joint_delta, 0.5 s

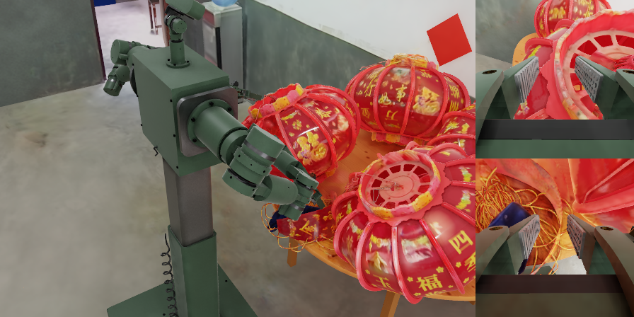R joints 143 -102 -4 62 26 -88 -95, 542 -143 158, 46 -25 -85, -9 -97 23, 37. L joints -69 -35 114 -124 33 26 -104, 610 423 363, 89 -25 -38, -6 -89 45, 49. Torso joints 349. Base. Head 0 34. Camera -432 -1133 1298, 43 71 -56, 86 -52 0

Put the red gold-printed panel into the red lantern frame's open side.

R496500492471500528496502 L454485536528496501506501
